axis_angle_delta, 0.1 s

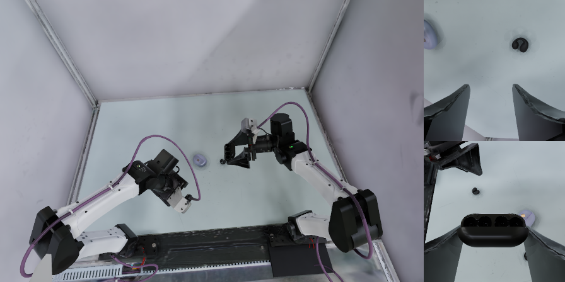R 247 -79 231, 9 98 -18, 100 -9 -1, 68. L 201 148 116, 20 -27 -94, -65 68 -33, 49. Camera -186 2 956, 56 -3 -83, -7 -100 -2

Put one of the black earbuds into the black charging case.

right position: 0.0 0.0 0.0; rotation: 0.02 0.65 -0.76 0.1; gripper: 2.7
left position: -0.2 1.2 -3.3; rotation: 0.93 0.26 0.25 13.7; gripper: 4.8
